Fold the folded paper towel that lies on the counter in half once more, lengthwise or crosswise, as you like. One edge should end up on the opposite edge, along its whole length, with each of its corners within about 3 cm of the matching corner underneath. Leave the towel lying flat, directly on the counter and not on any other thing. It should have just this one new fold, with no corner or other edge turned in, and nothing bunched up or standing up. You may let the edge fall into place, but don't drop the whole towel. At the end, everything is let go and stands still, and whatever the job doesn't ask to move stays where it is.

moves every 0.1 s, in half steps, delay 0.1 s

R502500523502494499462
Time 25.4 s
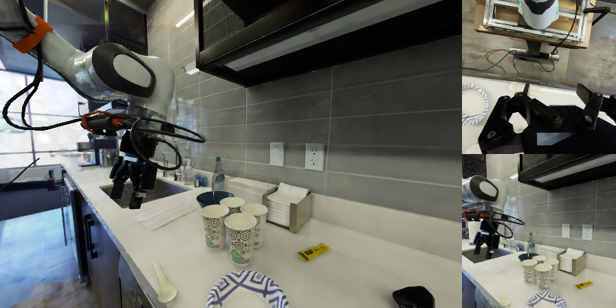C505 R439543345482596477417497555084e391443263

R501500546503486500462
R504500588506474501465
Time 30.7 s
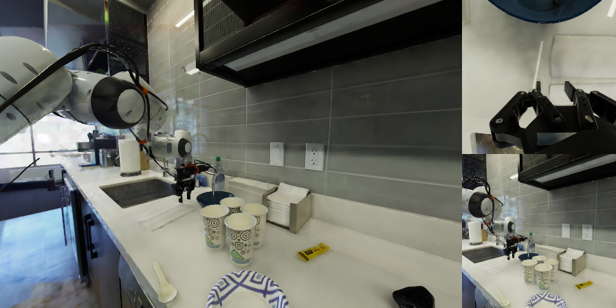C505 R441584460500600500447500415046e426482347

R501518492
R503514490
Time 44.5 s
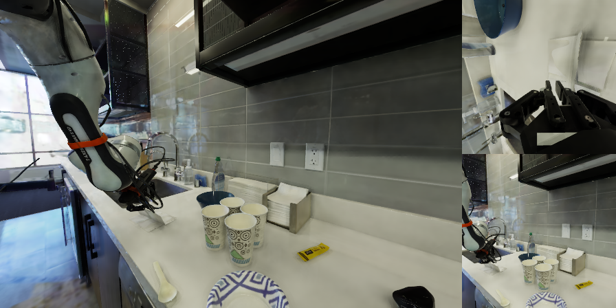C505 R419576423533575558459567438012e409447311

R485502466
R490500473
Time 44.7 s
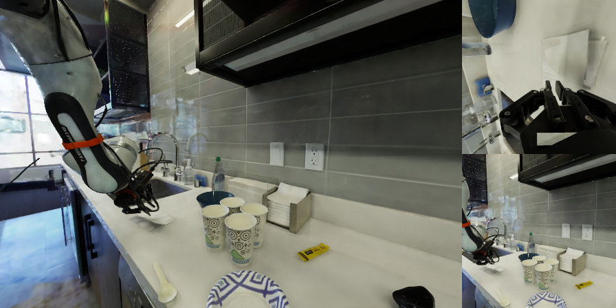C505 R417577420532575557458566437012e409447310

R494498477
R496498481
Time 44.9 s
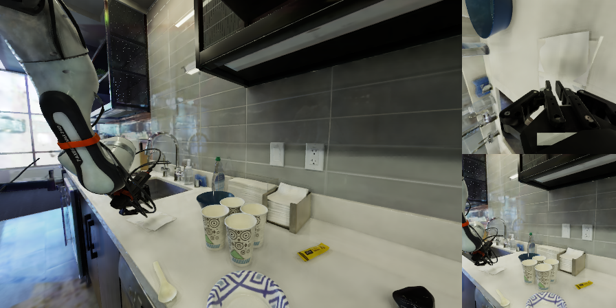C505 R416577419532576557458565437012e408446309

R496498484501498494500
R497500485501498494500
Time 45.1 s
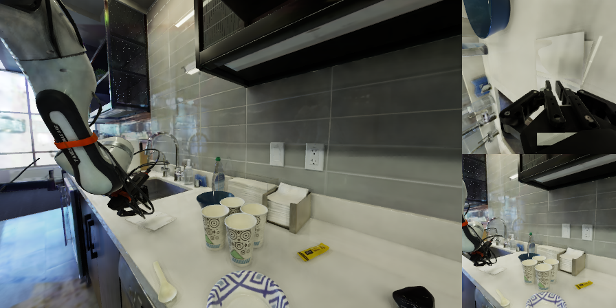C505 R415577417532576557458565437012e408446308

R498500487503498493500
R501498492504498495500
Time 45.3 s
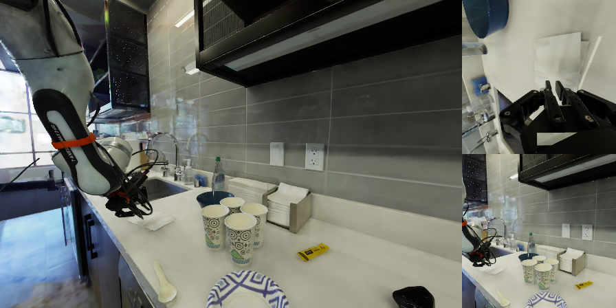C505 R415577416532576557458565437012e408446308

R505496496504498495500
R507494500502498496500
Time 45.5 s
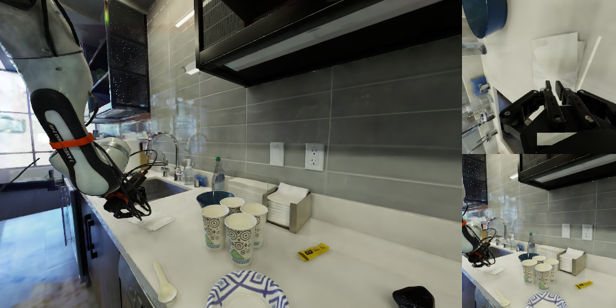C505 R414578415532576557458565437012e408446308

R507494503501498494500
R507496503501498494500
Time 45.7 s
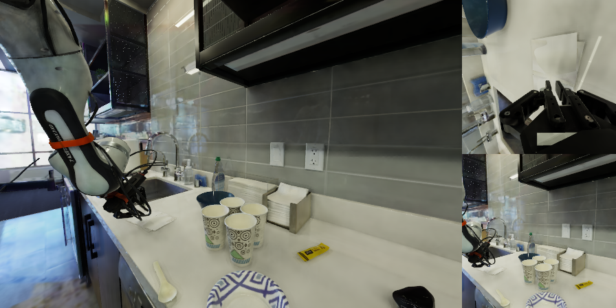C505 R414577415532575557458565437012e408446307

R506496501
R506498501
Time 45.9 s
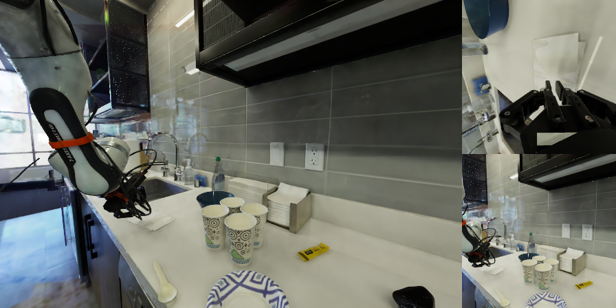C505 R414577416533575558459566437012e407446307

R504500499
R504500499
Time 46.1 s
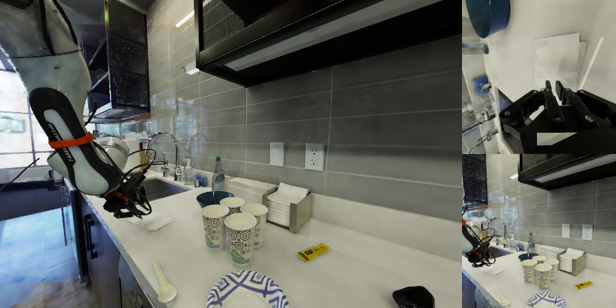C505 R415577416533574558460567437012e407445307

R504500499
hold
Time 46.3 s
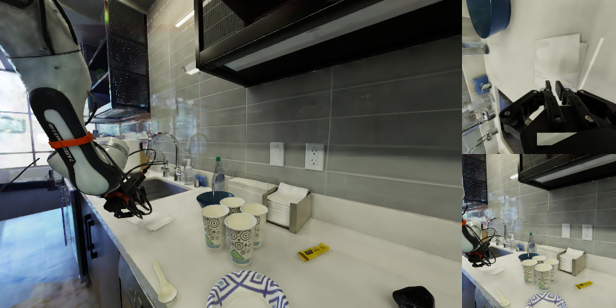C505 R415577416533574558460567437012e408445307

hold
hold
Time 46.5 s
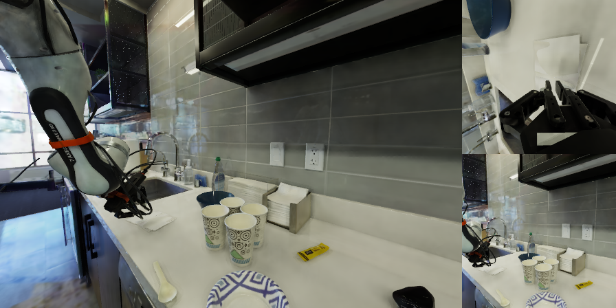C505 R415577416533574558460567437012e408445307

hold
R496486498500498500528
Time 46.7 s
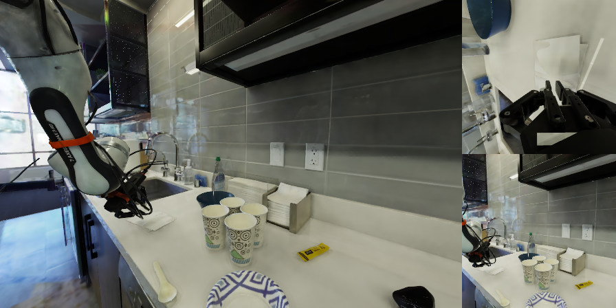C505 R415577416533574558460567437012e408445307

R494470495500498500528
R490440490504498499526
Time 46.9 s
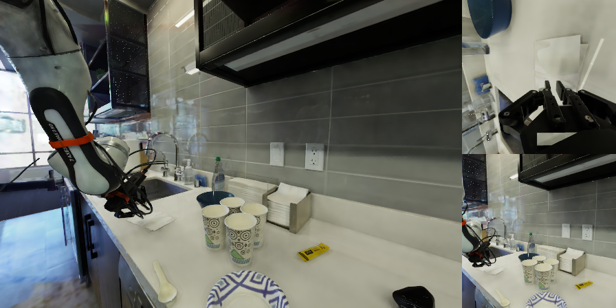C505 R415576416533574558462567437023e407445306

R487414482506500498517
R485394476509500499509
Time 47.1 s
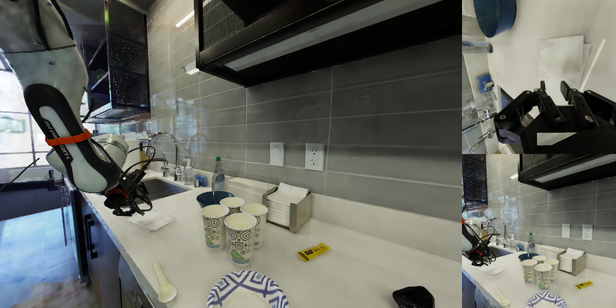C505 R415571416534573560463569438039e406444302

R483382470510500497500
R485398472509500499500
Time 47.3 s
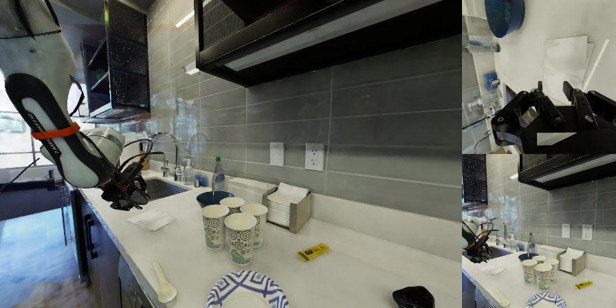C505 R414563415535571562464571439040e405442295

R487418475509502499500
R488452479
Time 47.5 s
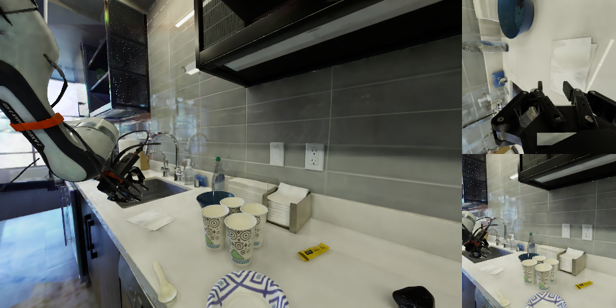C505 R414556414536568564465573441040e403441288

R491480487
R491496491
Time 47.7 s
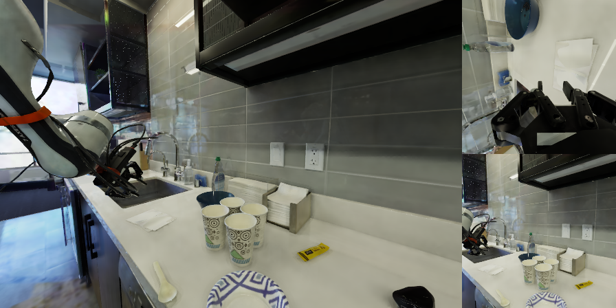C505 R413553412537567565466575443040e402441284

R493504497
R493504500496502505500
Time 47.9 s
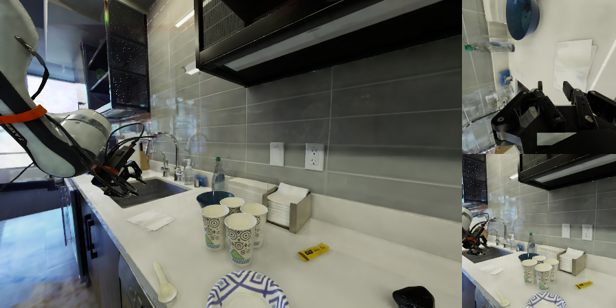C505 R414553412537567565466574443040e402441283

R492502503
R492502503
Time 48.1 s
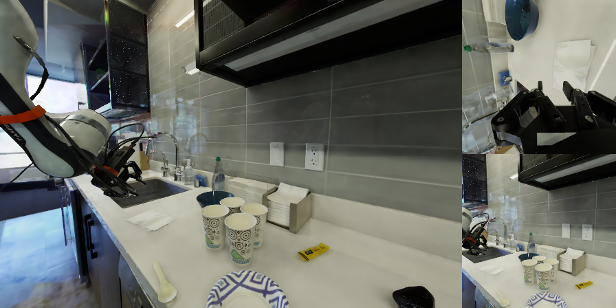C505 R414553411537568564465574442040e402441283

R492502503
R492502503
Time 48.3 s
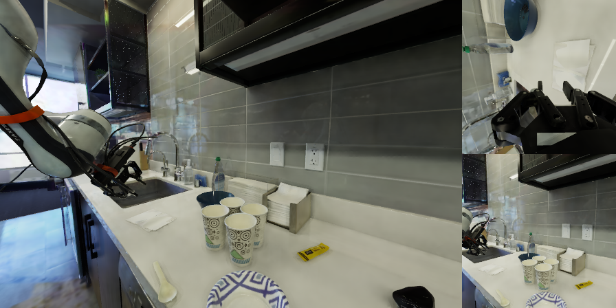C505 R413553411537568563464573442040e402441283

R495502504
R498502504
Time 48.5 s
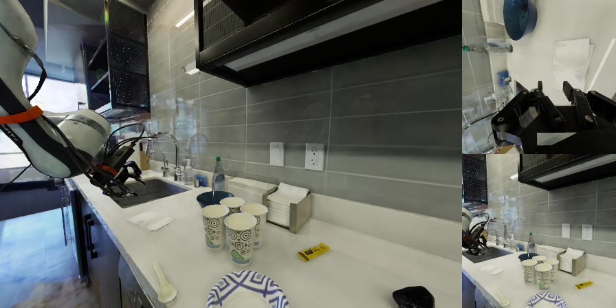C505 R413553411537568563464573442040e402441283

hold
hold
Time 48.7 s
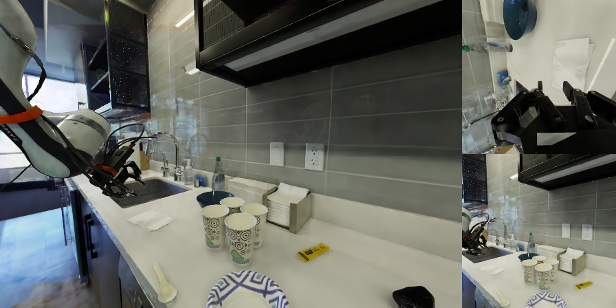C505 R412553411536568563464573442040e402441283

hold
hold
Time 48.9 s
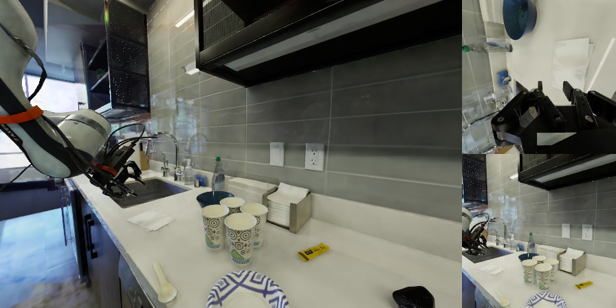C505 R413553411536568563464573442040e402441283

hold
hold
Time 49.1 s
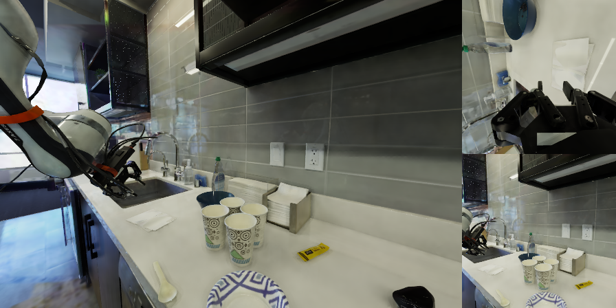C505 R413553411536569563464573442040e402441283

hold
hold
hold
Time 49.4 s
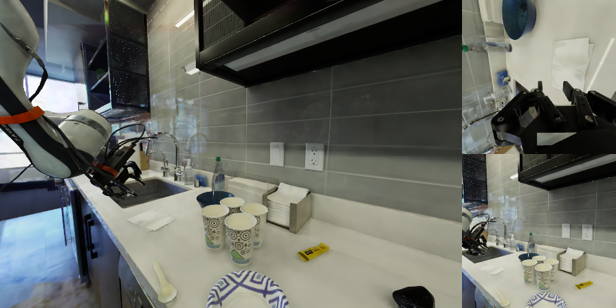C505 R413553412536569563464573442040e402441284

hold
hold
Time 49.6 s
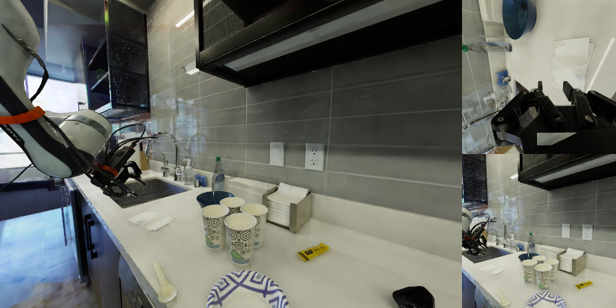C505 R413553412536569563464573442040e402441284

hold
hold
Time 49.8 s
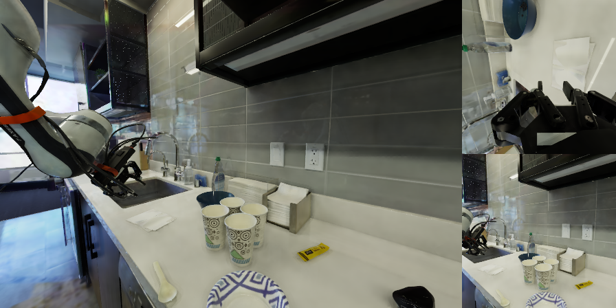C505 R413553412536569563464573442040e402441284

hold
hold
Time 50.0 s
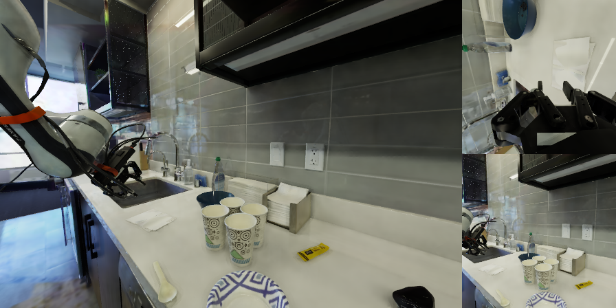C505 R413553412536569563464573442040e402441284

hold
hold
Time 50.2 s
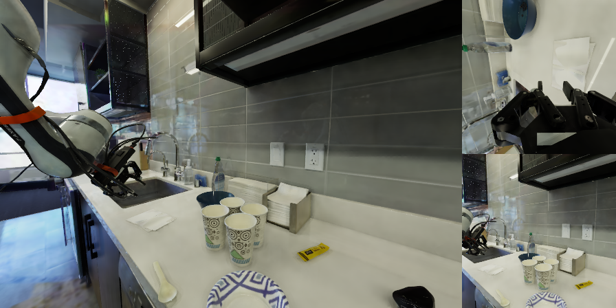C505 R413553412536569563464573442040e402441284

hold
hold
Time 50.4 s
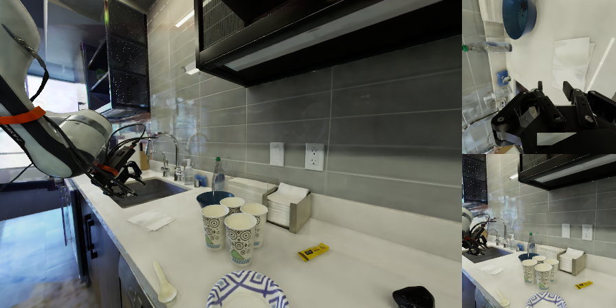C505 R413553412536569563464573442040e402441284

hold
hold
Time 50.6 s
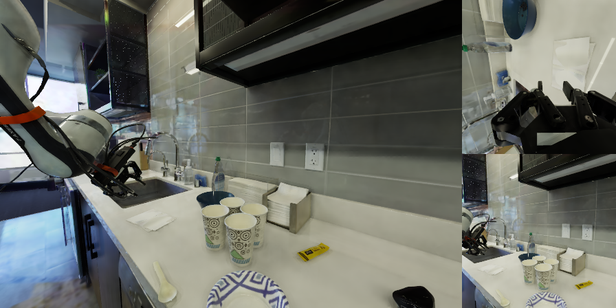C505 R413553412536569563464573442040e402441284

done
